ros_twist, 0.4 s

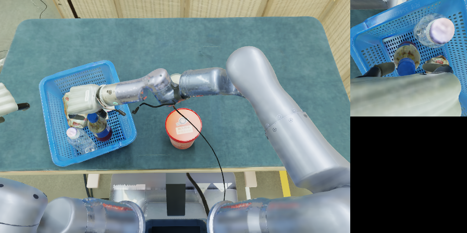R 313 258 149, -8 0 -100, -1 100 0, 49, tips -2 94 122, -14 135 143, -21 84 90, -36 87 74, -51 84 64. L 297 469 205, 7 5 -100, 53 -85 0, 51, tips 11 89 125, 30 132 147, 29 83 90, 42 89 75, 56 85 62. Camera -17 8 841, 43 -1 -90, 0 -100 1

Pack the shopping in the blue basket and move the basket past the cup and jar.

right_twist: {linear: {x: 0.022, y: -0.024, z: 0.106}, angular: {x: 0.07, y: -0.03, z: 0.01}}
right_gripper: {position: 0.056}
right_thumb: {thumb_x: 0.000, thumb_y: 0.000, thumb_z: 0.000}
right_index: {index_x: 0.000, index_y: 0.000, index_z: 0.000}
right_middle: {middle_x: 0.000, middle_y: 0.000, middle_z: 0.000}
right_ring: {ring_x: 0.000, ring_y: 0.000, ring_z: 0.000}
right_little: {little_x: 0.000, little_y: 0.000, little_z: 0.000}
left_twist: {linear: {x: -0.021, y: -0.064, z: -0.017}, angular: {x: -0.07, y: -0.07, z: -0.10}}
left_gripper: {position: 0.058}
left_thumb: {thumb_x: 0.000, thumb_y: 0.000, thumb_z: 0.000}
left_index: {index_x: 0.000, index_y: 0.000, index_z: 0.000}
left_middle: {middle_x: 0.000, middle_y: 0.000, middle_z: 0.000}
left_ring: {ring_x: 0.000, ring_y: 0.000, ring_z: 0.000}
left_little: {little_x: 0.000, little_y: 0.000, little_z: 0.000}
